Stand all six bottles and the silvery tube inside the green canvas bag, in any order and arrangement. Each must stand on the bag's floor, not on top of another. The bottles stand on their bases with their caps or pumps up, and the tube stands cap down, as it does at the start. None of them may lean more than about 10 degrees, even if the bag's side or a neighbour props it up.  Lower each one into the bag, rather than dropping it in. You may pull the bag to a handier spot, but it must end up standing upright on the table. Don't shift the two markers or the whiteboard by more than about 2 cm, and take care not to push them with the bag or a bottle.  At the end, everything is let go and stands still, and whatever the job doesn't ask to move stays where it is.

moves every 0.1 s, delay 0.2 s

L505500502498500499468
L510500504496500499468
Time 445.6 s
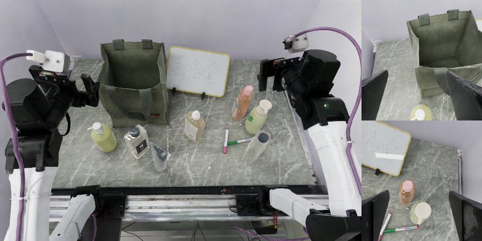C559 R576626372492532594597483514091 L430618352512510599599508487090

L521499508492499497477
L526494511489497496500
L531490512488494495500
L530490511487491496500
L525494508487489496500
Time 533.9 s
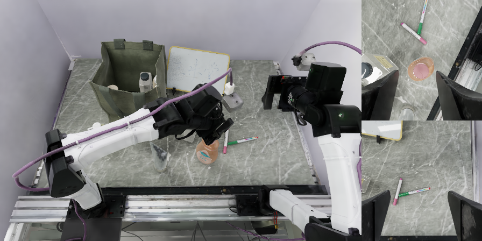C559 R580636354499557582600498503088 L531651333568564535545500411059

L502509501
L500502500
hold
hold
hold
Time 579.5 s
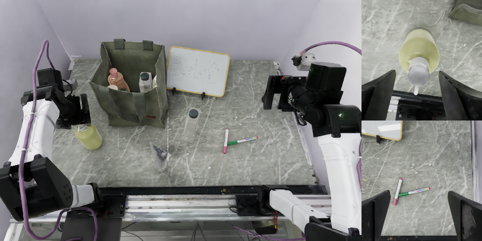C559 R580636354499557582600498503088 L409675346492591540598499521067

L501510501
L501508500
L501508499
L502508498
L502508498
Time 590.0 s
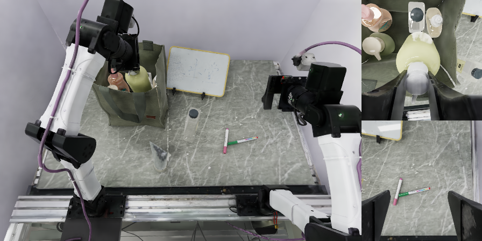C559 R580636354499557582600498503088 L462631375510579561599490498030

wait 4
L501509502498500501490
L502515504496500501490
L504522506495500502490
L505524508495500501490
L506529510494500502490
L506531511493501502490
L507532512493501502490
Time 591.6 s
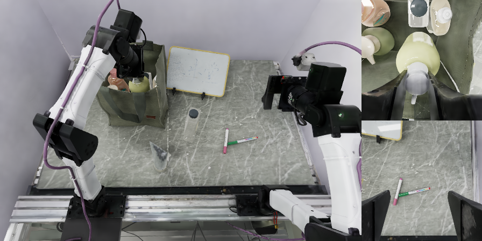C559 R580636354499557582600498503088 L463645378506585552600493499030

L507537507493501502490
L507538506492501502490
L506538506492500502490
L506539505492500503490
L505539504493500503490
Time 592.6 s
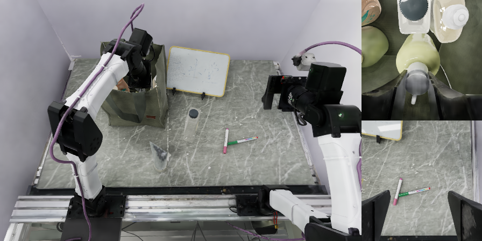C559 R580636354499557582600498503088 L466665381504590544600497499030

L502524502496500503490
L502523501496500503490
L502524500496500503490
L501524499495500503490
L501524497497500503490
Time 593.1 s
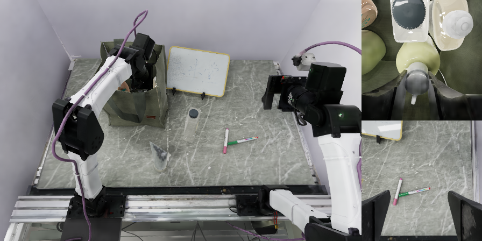C559 R580636354499557582600498503088 L467670383503590544600497499030

L500523496498499503490
L500520495498499503490
L499511495
L499502498
L498500499
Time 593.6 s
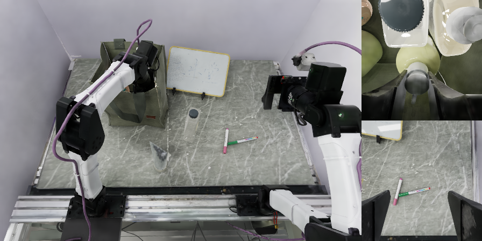C559 R580636354499557582600498503088 L468677383502590543600499499030

L497501497
L497501495
L497501495
L497501495
L498502495
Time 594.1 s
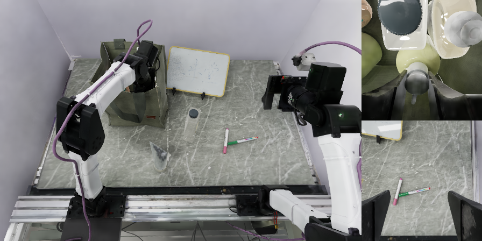C559 R580636354499557582600498503088 L468677384502590544600499499030

L498501495
L499501496
L499500498
hold
hold
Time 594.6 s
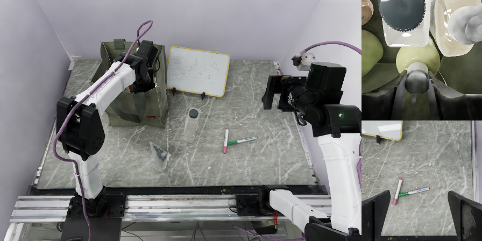C559 R580636354499557582600498503088 L467677382500590543600500499030

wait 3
L500502501
L500504500
L500504500500500500517
L500504500500500500517
L501502501500500500517
L500504500
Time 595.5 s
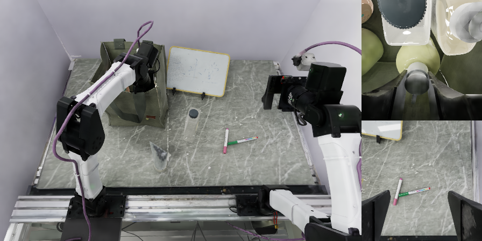C559 R580636354499557582600498503088 L467677382500591542600500499037

L500498498
L500491498
L500481498
L500474497
L499476494496500501500
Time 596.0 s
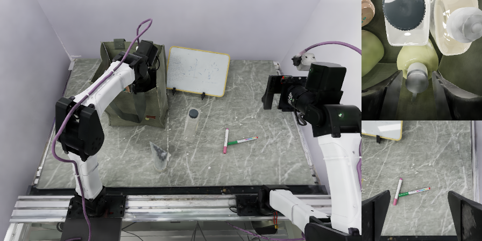C559 R580636354499557582600498503088 L467674383501590545600499499046

L498482491493500502500
L491488489492500503500
L486492489491500503500
L475493489491500503500
L466489490491500502500
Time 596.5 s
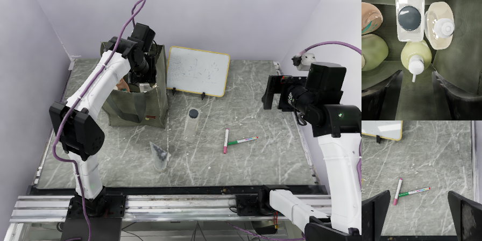C559 R580636354499557582600498503088 L468658384503587550600497500046

L463482491493501500500
L466476489495502499500
L484474483497505498509
L498473478499508497509
L516471472502511496522
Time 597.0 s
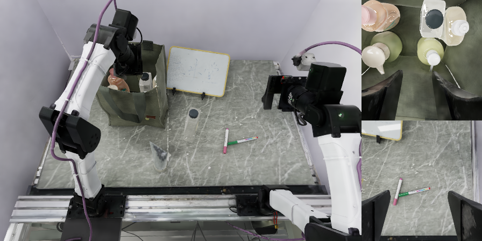C559 R580636354499557582600498503088 L457647383501586551600497503048

L529466469504512495517
L539469470505512495513
L544475473505512496500
L542486476503510496500
L541493480501507497500
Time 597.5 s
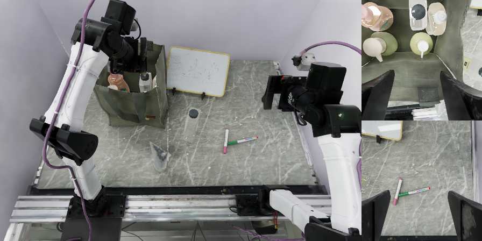C559 R580636354499557582600498503088 L463634375511581558599493492072

L541495483501506498500
L542495485502505498500
L542500486501505499500
L542507488499504500500
L542511490498503500500
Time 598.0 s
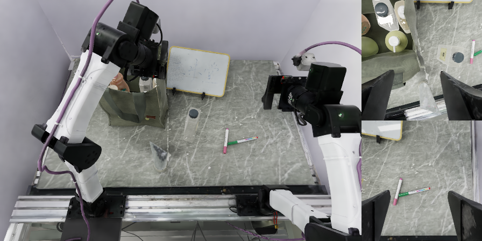C559 R580636354499557582600498503088 L481627366522576561597489479072

L543520494496503502500
L542530495494502504500
L536533498493502505500
L533539499492501506500
L531542500491501507500
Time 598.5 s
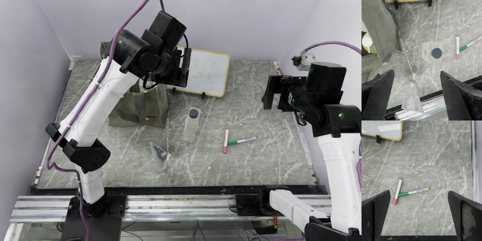C559 R580636354499557582600498503088 L497628361528575560595488471072

L532545499491501507500
L531551499490501508500
L527554498489501509500
L523552499490500509500
L517546501491500509500
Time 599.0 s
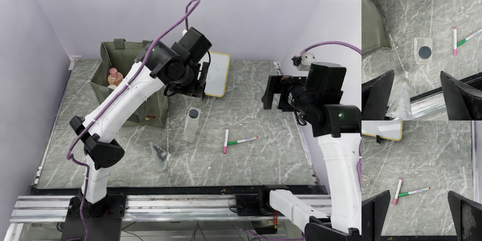C559 R580636354499557582600498503088 L508639359526581553595490469072

L512543501492500508500
L507538501493500508500
L504534500493499507500
L504534500493499507500
L504537500493500508500
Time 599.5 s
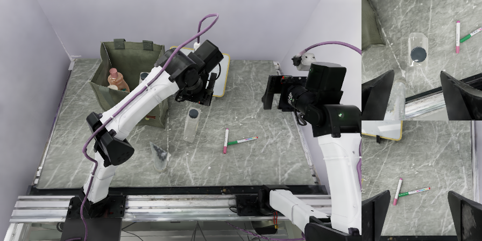C559 R580636354499557582600498503088 L513649358521585548595494469072

L504537500493500508500
L503536499493500508500
L503534500493500507500
L503535500493500508500
L502533500493500507500
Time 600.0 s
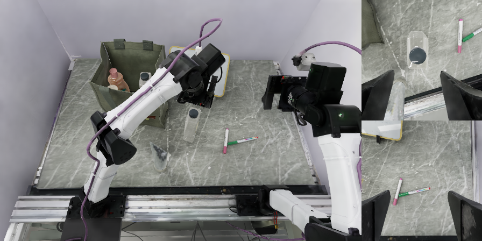C559 R580636354499557582600498503088 L514653358519587546595495469072

L501530499494500507500
L501525499495500506500
L500523498495500505500
L500523498495500505500
L500523499495500505500
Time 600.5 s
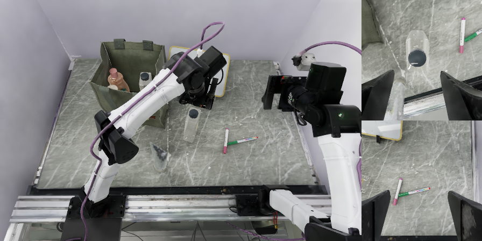C559 R580636354499557582600498503088 L515655359517588544595497469072

L501520499496500505500
L501515499497500503500
L500509499498500502500
L499501498
L500496500
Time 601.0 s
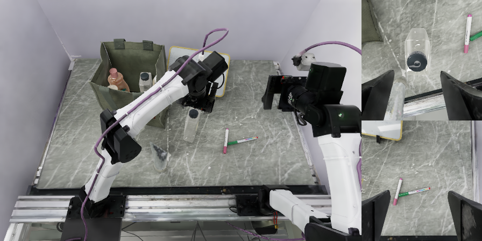C559 R580636354499557582600498503088 L515661359513590541595500469072

L500496500
L500496500
L500496500
L500496500
L500496500
L500497500
L500497500
L499497500
L499498500
L499498499
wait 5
L500502500
L500506500
L500515500
L501521501500501500500
L503515503
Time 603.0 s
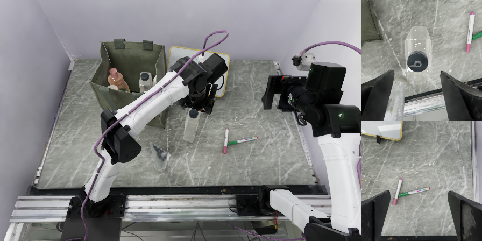C559 R580636354499557582600498503088 L515663358512591539595501470072

L506512506502501497500
L507510506503500497500
L505512504502501497500
L505511503502501498500
L504509504502501498500
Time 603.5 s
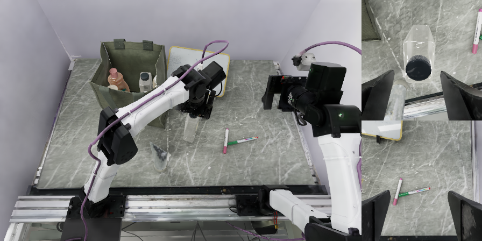C559 R580636354499557582600498503088 L514670357510592538595502469072

L505506504502501497500
L503506504502501498500
L503506503
L503505503
L503503502
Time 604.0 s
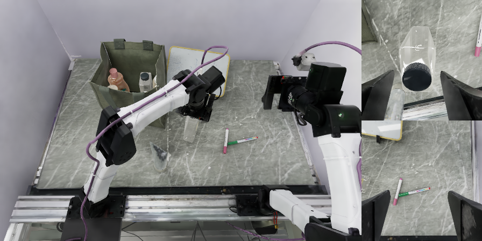C559 R580636354499557582600498503088 L514675358510592538595502469072

L502501503
L502498502
L501498502
L501498501
L501498501
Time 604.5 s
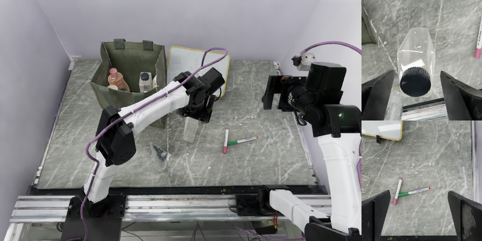C559 R580636354499557582600498503088 L515676358511592538595501469072

hold
hold
hold
hold
hold
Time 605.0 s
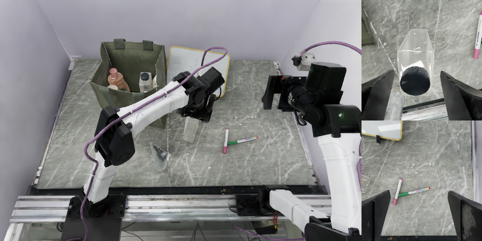C559 R580636354499557582600498503088 L515676358512591539595501469072

L499501500499500500460
L499501500499500500460
L500501500499500500460
L501501499499500500460
L500501499500500500460
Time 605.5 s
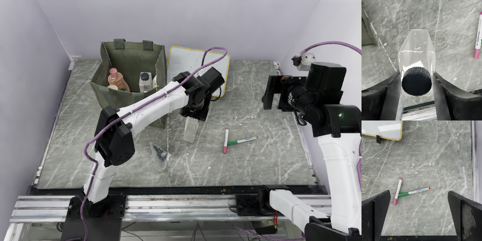C559 R580636354499557582600498503088 L515676358512591540595501468045

L500501499500500500460
hold
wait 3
L501495500
L501489501501500499490
L501476502502500498490
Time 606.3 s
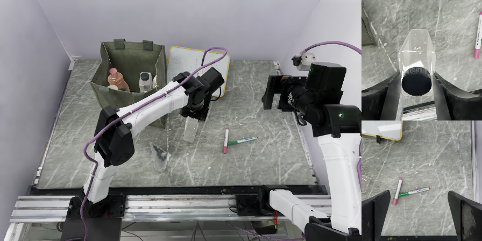C559 R580636354499557582600498503088 L515676358512591540595501468045

L500463503503500497490
L501451503504500496490
L504445506506500495490
L504453507506500495490
L502466505504499497490
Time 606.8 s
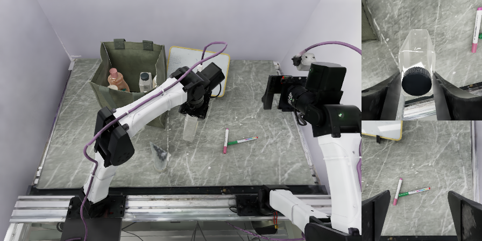C559 R580636354499557582600498503088 L514668357514591539595500468045

L499482503
L500490503
L502493504
L504491507503500498490
L506489508505500497490
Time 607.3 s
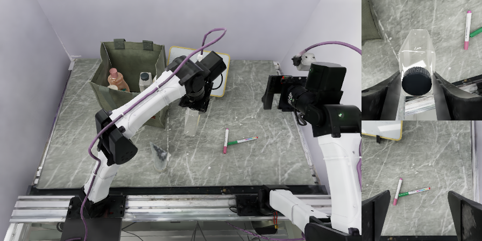C559 R580636354499557582600498503088 L514660357515590540595499468045

L507487509505499496490
L507489508505499496490
L505491508504499497490
L502496505503499499490
L501498504
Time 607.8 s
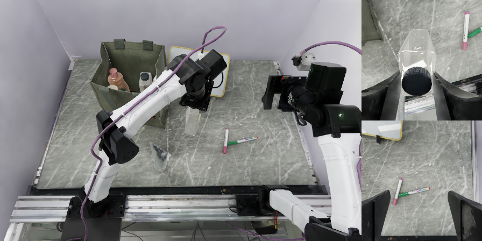C559 R580636354499557582600498503088 L515658358516590541595498468045

L501499503
L500500503
L500500503
L501500503
hold
